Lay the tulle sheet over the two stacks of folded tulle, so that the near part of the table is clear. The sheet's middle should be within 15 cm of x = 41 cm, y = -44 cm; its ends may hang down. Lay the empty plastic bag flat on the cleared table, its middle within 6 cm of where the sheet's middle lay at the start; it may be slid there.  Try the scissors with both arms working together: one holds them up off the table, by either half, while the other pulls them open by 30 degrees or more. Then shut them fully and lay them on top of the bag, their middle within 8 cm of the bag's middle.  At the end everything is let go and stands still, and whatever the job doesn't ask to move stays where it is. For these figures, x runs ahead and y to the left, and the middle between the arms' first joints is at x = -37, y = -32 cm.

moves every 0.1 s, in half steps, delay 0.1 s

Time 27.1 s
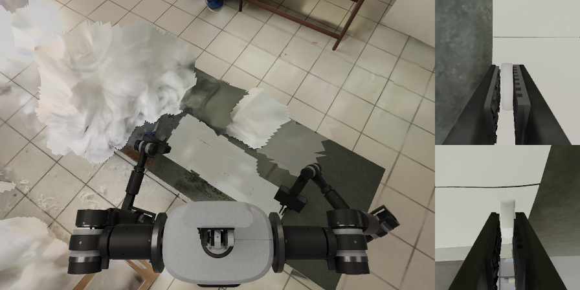C566 R586848306473582450585496448009e663787280 L424849405526588540585499447008e397806293

hold
hold
hold
hold
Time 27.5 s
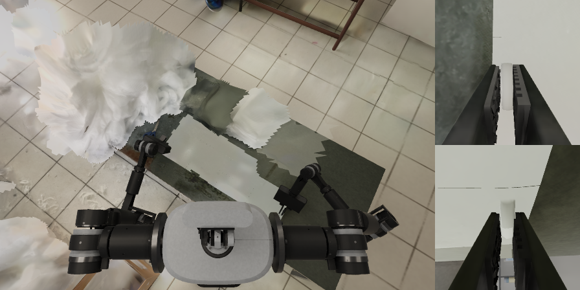C566 R586848306473582449585495447009e663788280 L424849405525588540585500447008e397806293

hold
R500496500 L501492498502500504492
R499492502498500496492 L502482497504500508492
R496486502496500492492 L507470498510500513492
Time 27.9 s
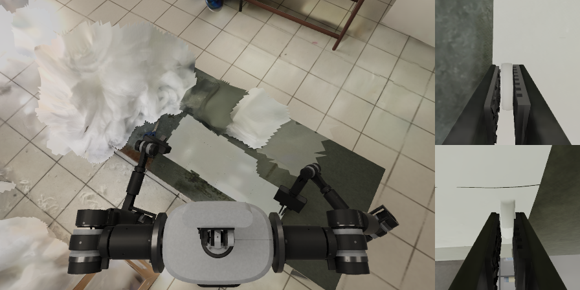C566 R586848306474582449585494448009e662788280 L424848405523588541585502447008e398807293

R495480504495500491492 L507462498514500518492
R494478505493500489492 L511460493513502520493
R494478505493500489492e489498537 L513458493513502520493
R491476505495500491492e489496540 L516454492514500521493
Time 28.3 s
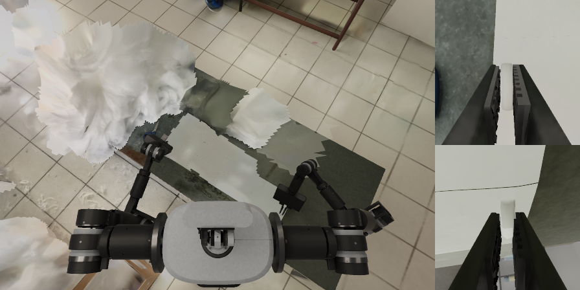C566 R586844306481581445584485448008e659789285 L425839405511586550583520448008e401808290

R497474508494498488492 L520454490514500524493
R493472509494500488492 L523452490514502524493e500502497
R490470510493500489492 L524448488514502524493e493500502
R494462511495498491492 L518446493513502520493
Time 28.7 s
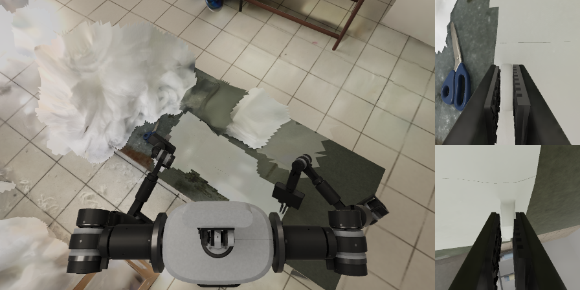C566 R585838307488579440582474449008e656789292 L428829403495581559578540452008e403808289

R496458515498500493492 L518446499509500515493
R498452519e499486537 L512442507505500509493
R503446522498498499492e502480540 L512440514505500504493e499488544
R508444526 L508438519e495484552
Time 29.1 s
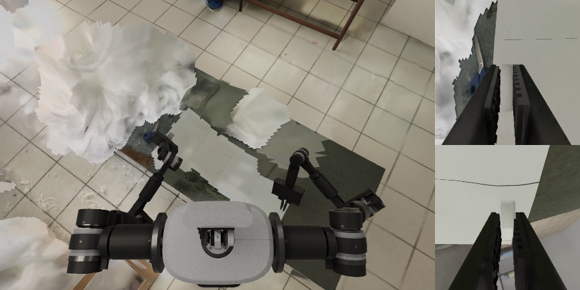C566 R585829309492578437581468450008e653788299 L431818403487576563574550455008e405807293

R506442528 L505436519
R508440532 L506434525
R510442536 L508436529
R511442541503498500492 L508436532501498498493e503468568
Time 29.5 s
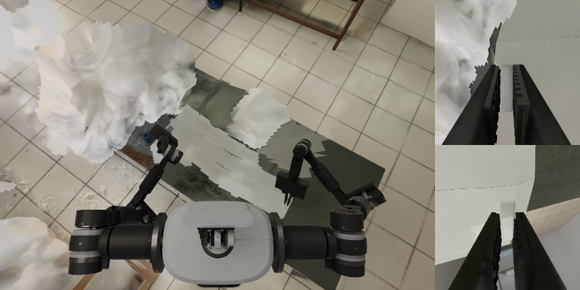C566 R587816314493577437581467452008e653784307 L432805407486576564573551455008e406803304

R513440545 L510436533e499464573
R513440548e501466551 L508432539502498501493
R514440551502498501492e502462550 L508434539
R512452540 L508446532503498500493
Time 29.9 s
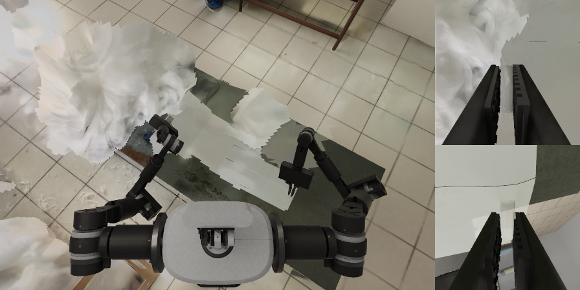C566 R590803323494577437582468453008e653779316 L434792413485576564574551457008e408797317

R507466531 L507460523e493472542
R503482515 L504480511e484482528
R501496506 L496490505
hold
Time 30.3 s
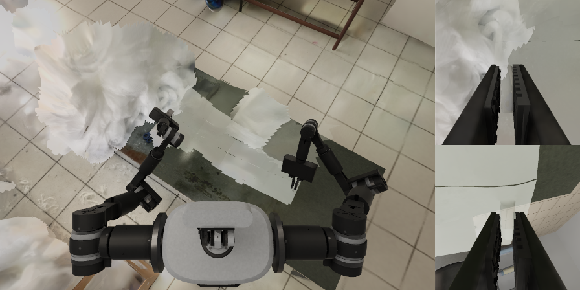C566 R592797328494578437583468453009e652775321 L435785417485575564575551458008e408792324

hold
hold
hold
R506500522501498498492 L505500516
